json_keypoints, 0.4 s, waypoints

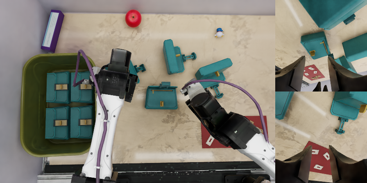R 338 -84 149, 48 -5 -88, 55 -76 34, 36. L 401 194 166, 11 -6 -99, 95 -27 12, 41. Camera 307 199 870, 12 -4 -99, -1 -100 4
{"right": {"points": [280.5, -78.0, 254.0, 322.3, -62.4, 139.2, 353.2, -105.3, 158.4]}, "left": {"points": [387.8, 201.2, 284.8, 429.7, 186.0, 169.4, 371.8, 202.5, 162.1]}}

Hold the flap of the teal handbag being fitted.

{"right": {"points": [264.9, -156.7, 226.3, 266.9, -148.4, 103.3, 313.4, -177.8, 114.9]}, "left": {"points": [422.7, 143.8, 223.8, 450.1, 136.6, 103.5, 390.5, 136.6, 104.6]}}
